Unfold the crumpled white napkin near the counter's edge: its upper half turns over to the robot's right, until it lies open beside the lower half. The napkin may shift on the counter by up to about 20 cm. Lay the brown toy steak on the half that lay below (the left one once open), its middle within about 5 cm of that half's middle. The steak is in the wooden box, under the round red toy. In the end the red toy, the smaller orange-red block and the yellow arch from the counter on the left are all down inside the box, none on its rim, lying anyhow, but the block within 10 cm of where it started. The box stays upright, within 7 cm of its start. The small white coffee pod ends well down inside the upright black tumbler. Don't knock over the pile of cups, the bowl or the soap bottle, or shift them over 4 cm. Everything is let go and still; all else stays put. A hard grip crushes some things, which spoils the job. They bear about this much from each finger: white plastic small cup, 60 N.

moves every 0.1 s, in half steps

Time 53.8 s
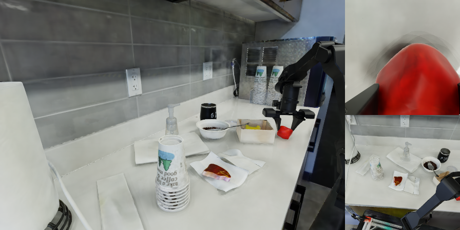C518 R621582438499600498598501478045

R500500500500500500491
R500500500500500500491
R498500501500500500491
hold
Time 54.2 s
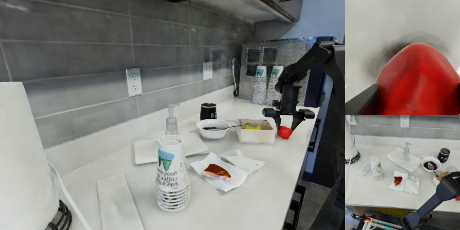C518 R621582438499600498598501478045

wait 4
R502474499
R502446499
R501420502
R499408503502500499490
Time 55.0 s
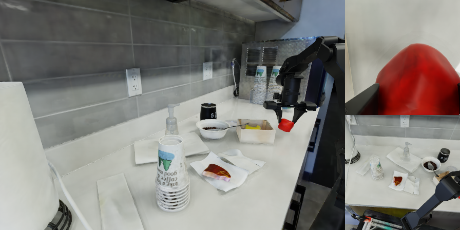C518 R621571439499600497598501478045

R482416503
R467430502504500499490
R427460504
R397480505
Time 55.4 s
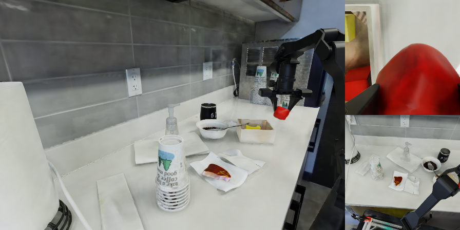C518 R611559439500600499598500479045

R377496504
R376498507
R401518504
R426534502
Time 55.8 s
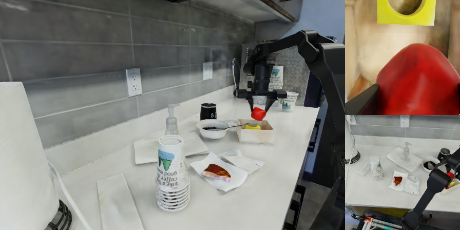C518 R589561440500600499598499479045

R467562502
R488582502
R500576500
R500558500
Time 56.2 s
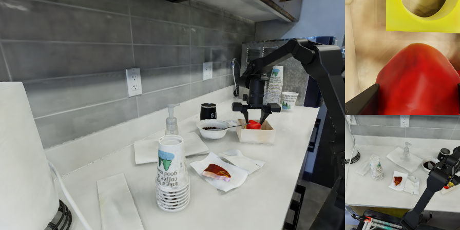C518 R587575440500600499598499478045

R500540500
R498534501
R500518500500500500520
R499504503501500502520
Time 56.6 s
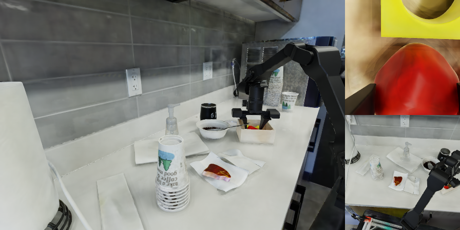C518 R587581440500600499598499478059

R498500501501498502513
hold
hold
hold
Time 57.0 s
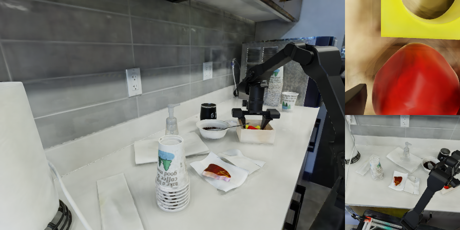C518 R587581440500600499598500479064

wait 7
R498472501
R500444500
R502406495513502495500
R506384487523502493500
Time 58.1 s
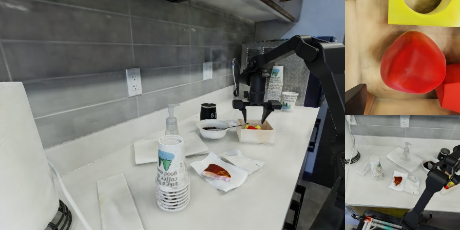C518 R587567439501600504598500479064

R509384484535502491500
R512394481541500491500
R513428484533500492500
R509450490523500493500
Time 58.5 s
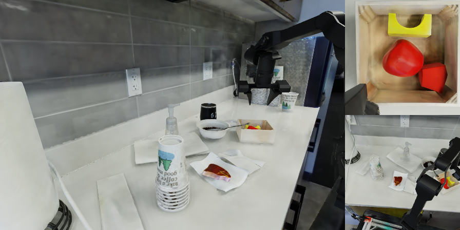C518 R588548436507596528598499479064

R505478496509502496500
R500492500
hold
hold
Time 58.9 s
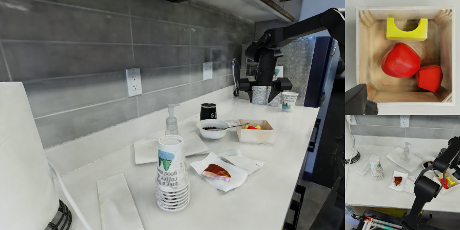C518 R589546436508595530598499479064

hold
hold
hold
hold
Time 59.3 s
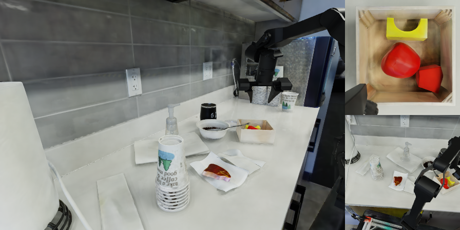C518 R589547436508595530598499479064

hold
hold
hold
hold
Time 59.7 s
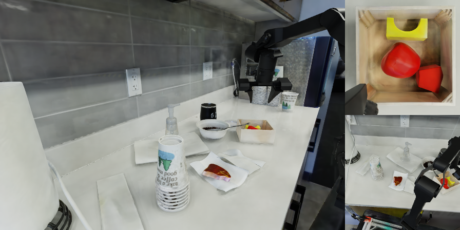C518 R589547436508595530598499479064

hold
hold
hold
hold
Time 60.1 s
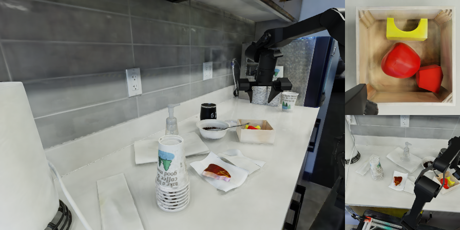C518 R589547436508595530598499479064

done
